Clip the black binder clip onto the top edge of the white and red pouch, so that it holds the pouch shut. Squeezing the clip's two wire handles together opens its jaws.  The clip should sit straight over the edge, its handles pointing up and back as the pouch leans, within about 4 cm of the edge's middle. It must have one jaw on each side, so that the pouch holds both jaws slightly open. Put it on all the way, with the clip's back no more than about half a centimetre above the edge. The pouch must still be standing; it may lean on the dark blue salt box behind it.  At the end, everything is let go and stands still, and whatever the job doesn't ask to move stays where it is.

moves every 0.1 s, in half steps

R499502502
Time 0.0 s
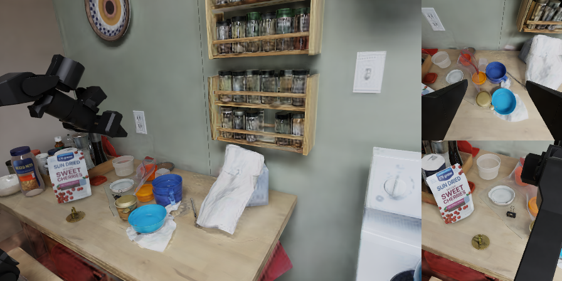C519 R430553421540563566585500448087

R500508506498504506500
R500512515498508512500
R499520525499512516500
R497528530498514520500
R495534536495518524500
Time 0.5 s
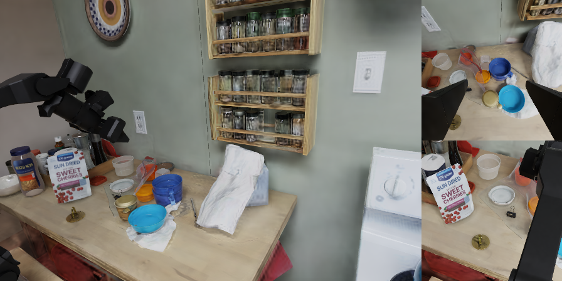C519 R429558427537569561580510440087

R492542541494522525500
R489546545494526527500
R486554548492528527500
R483558549492532527500
R479564550491534524500
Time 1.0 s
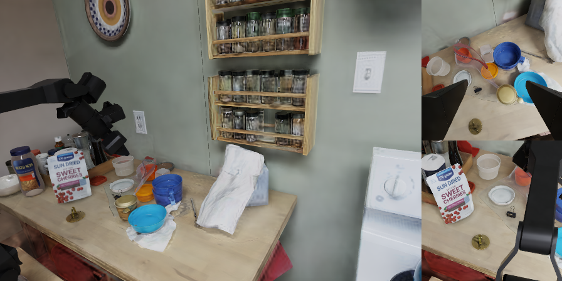C519 R426572439534582547559521422087

R475568549489536522500
R471570548490536520500
R467570547490536518500
R467574542490538514500
R464572537489536509500
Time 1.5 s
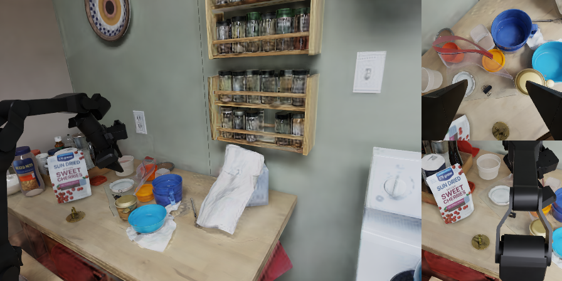C519 R418590450533590528527519406087

R463572533491534508500
R464568529493534504500
R465564525494532500500
R467558521494528498500
R470552516494524498500
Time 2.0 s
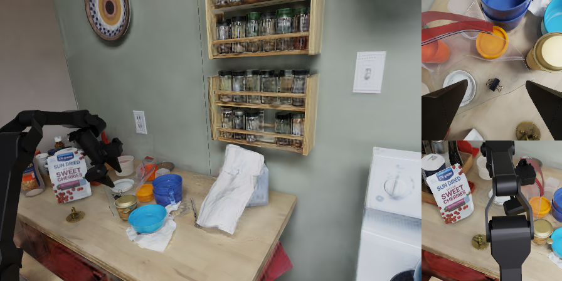C519 R409607456537592512501512401087

R473544513496520499500
R477536508497516497500
R486524506499512498500
R491514503501506498500
R498504501
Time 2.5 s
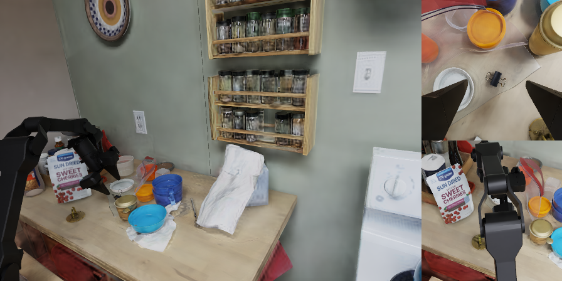C519 R405614458540591506490511401087

hold
hold
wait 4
R501510502500502500491
R503522503500502500491
R506526502498502499491
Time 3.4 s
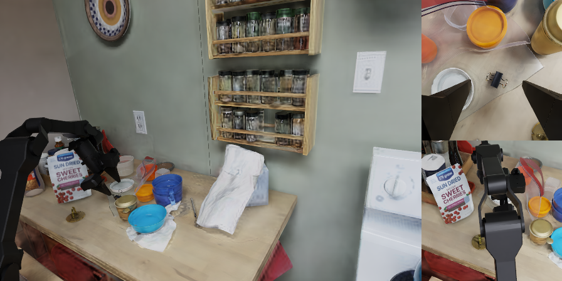C519 R405616458541591506490511401074

R506526502498502499493
R504516501
R504514501500502500493
R506516502500502500491
R504518499
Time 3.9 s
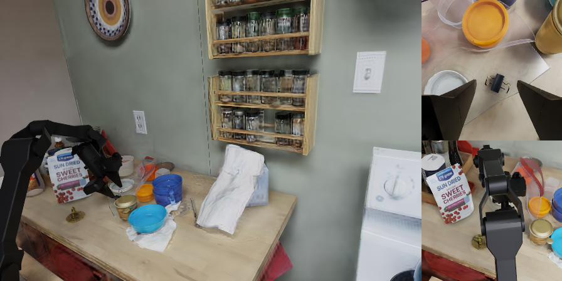C519 R406621458541591505488510401062

R504516499499500502492
R506514502500500500490
R504512501
R502506501500500500492
R500502500500500500491
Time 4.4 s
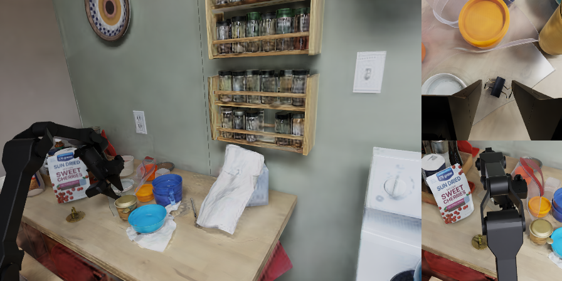C519 R408623459541591505488511401044

hold
hold
hold
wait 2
R500500500500500500493
R500500500500500500493
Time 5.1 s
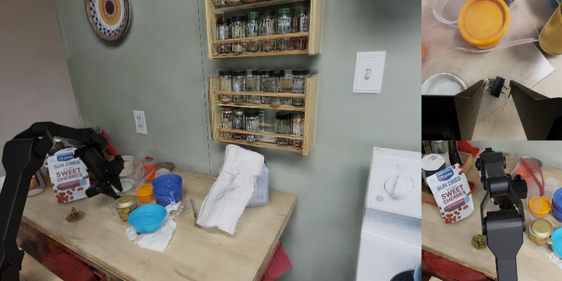C519 R408623459541591505488511401038

hold
hold
hold
R500500500500500500495
R500500500500500500495
hold
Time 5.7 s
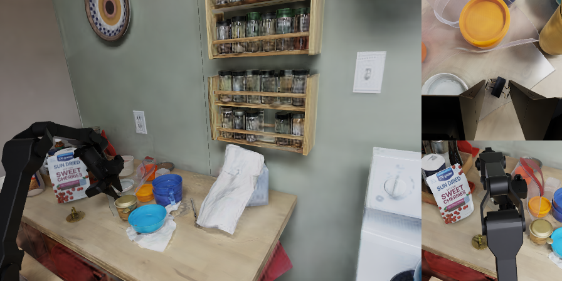C519 R408623459541591505488511401033

hold
hold
hold
R500498500500500500494
R500496500500500500494
R500494500500500500490
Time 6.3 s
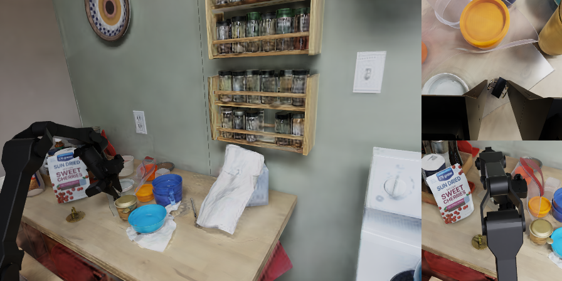C519 R408622459541591505488511401027

R500492500499500502495
R500486500500500500489
R500482500500500500493
R500476500500500500494
R500470500500500500495
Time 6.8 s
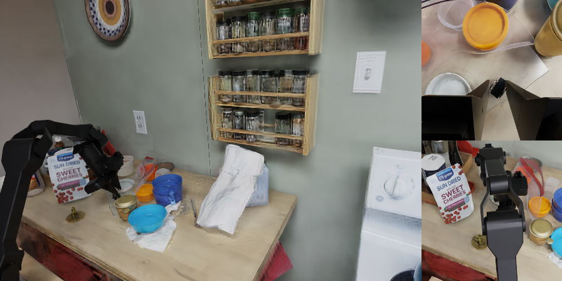C519 R407619458541591504488510401021

R500480500502500501495
R499492502502500501505
hold
hold
hold
R497496503500496500500
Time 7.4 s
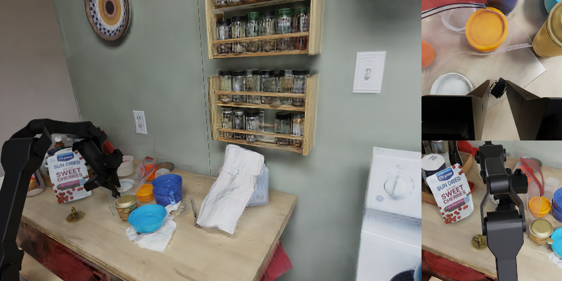C519 R407617459540591505488510401021

R484484512502486501500
R463470525505474504500
R446454534507460504500
R432440540509450505500
R419430541511442503500
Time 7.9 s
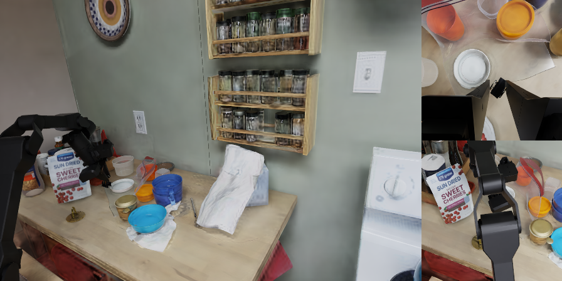C519 R396608466533592521518515403021

R409420540514436502500
R404412536517432499500
R402410529518432497500
R402410521518434495500
R409412512519438493500
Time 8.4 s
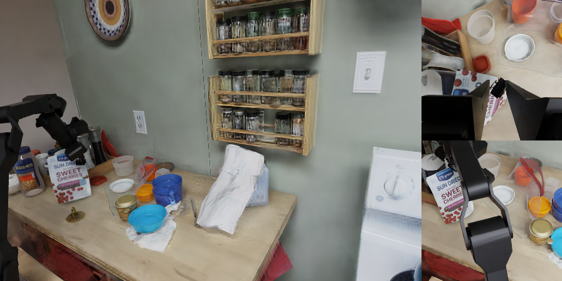C519 R372586473514587547568527432021

R419420505519444493500
R431432500517452493500
R448446499514464494500
R469466499509480497500
R487486500504492499500
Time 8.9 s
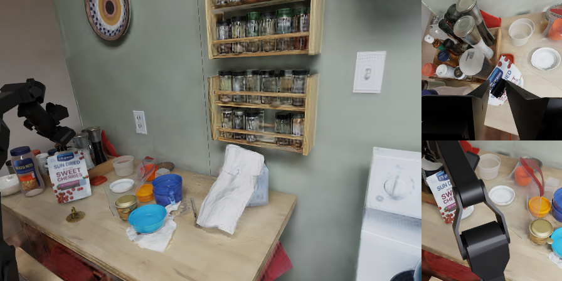C519 R358574473500580559587530460021

R498496499
hold
hold
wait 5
R496506507
R494508513
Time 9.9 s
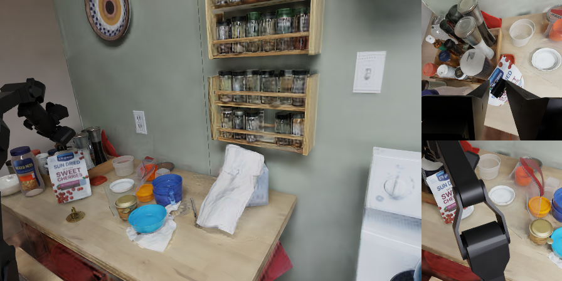C519 R358574474500580560587530460021

R495508515
R496506513
R496504513
R497506511
R497504510498502499500
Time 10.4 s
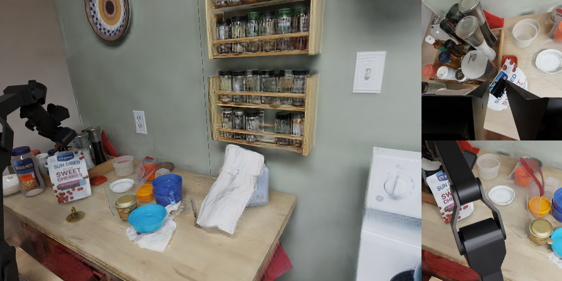C519 R357575477500580560587530460021

R497504510
R497506510
R498506508
R498504508
R498502508
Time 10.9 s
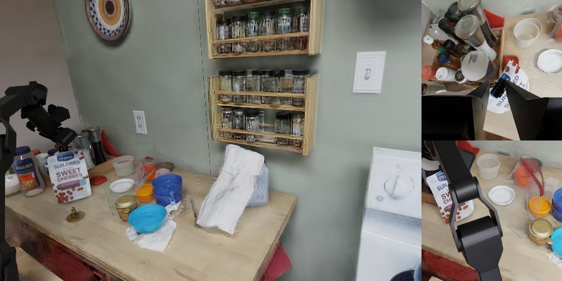C519 R356576479500581559587529460021

R498504508
R498506508
R498504508
R498506508
R496504507
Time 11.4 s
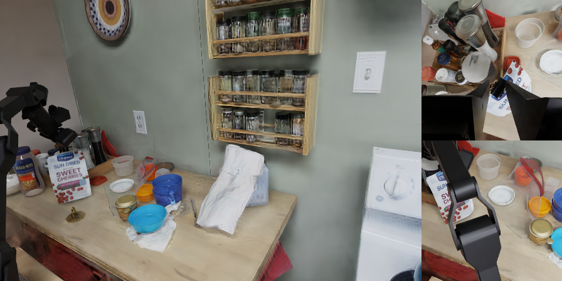C519 R355578481500581559587529460021

R498506508
R498506506
hold
hold
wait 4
R499504502
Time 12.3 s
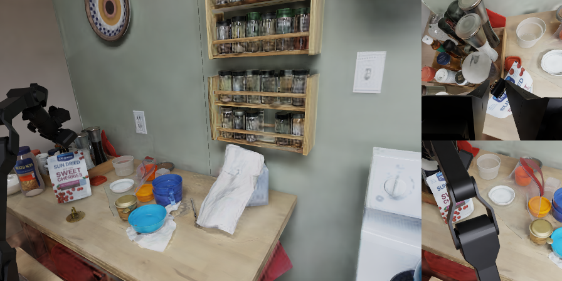C519 R355578481500581559587529460021

R499510502
R500514500498502499500
R500512500
R502510499497500497500
R501510496
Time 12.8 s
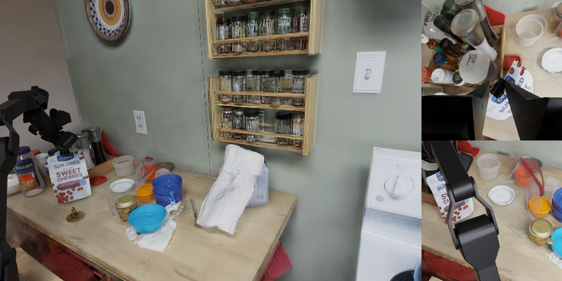C519 R355581481501582558587528459021

R503502490496500499500
R505500489494500498500
R510496486495500496500
R507496483495500496500
R505502489
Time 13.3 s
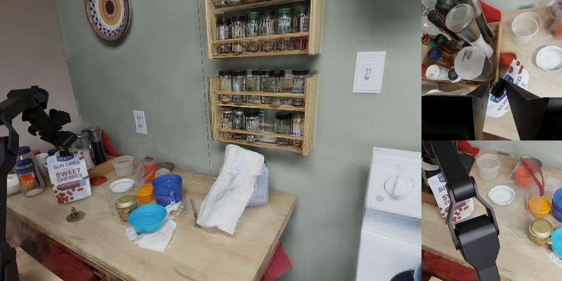C519 R356581479503584555587524458021

R505500489496500499500
R508498488494500498500
R508500486495500496500
R505500491
R502500492496500499500
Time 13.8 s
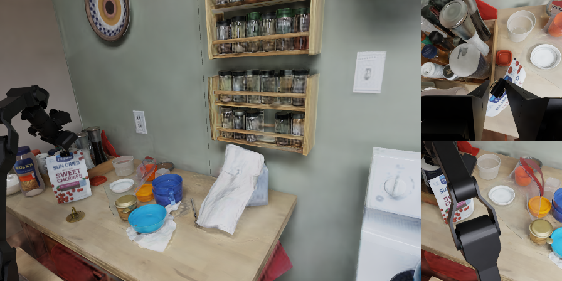C519 R358580476505585552588522457021

R505502491
R505502491496500499500
R505504491497500497500
R505500491497500497500
R507502492
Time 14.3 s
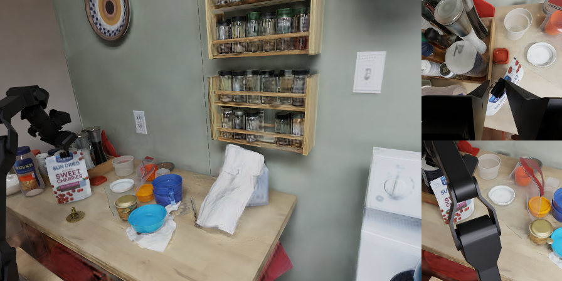C519 R359581474506587550588519456021

R505500491496500499500
R505502491494500498500
R504500493
R504504493497500497500
R504506493497500497500
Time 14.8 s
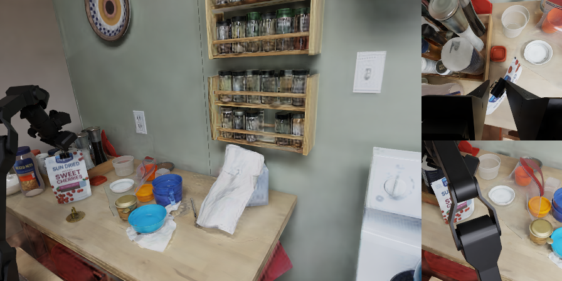C519 R360581472507588547588516456021

R504504495
R503504497496500499500
R501506498
R499506498
R500506500
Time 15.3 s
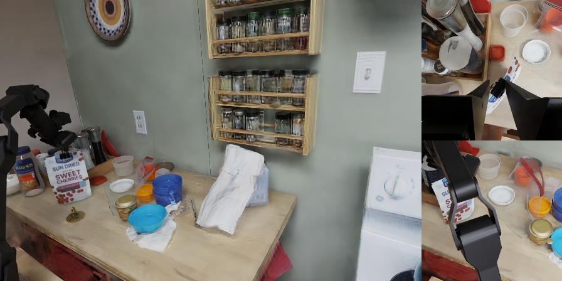C519 R360581472508588546588515455021

R500506500
R502504499
hold
R501504498
R499506498
R502502501
R502502501498500499514
